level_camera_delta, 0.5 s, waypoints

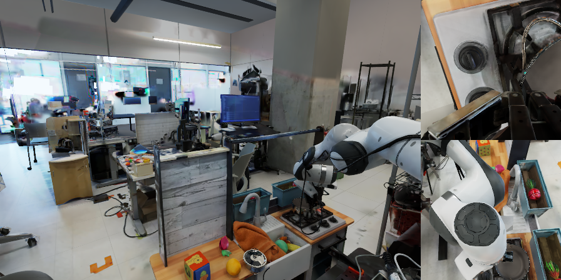R 553 633 1037, -3 99 10, -30 -10 95, 7. Camera 886, 0 22 97, 100 0 0

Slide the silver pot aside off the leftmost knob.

R499498500500499500525
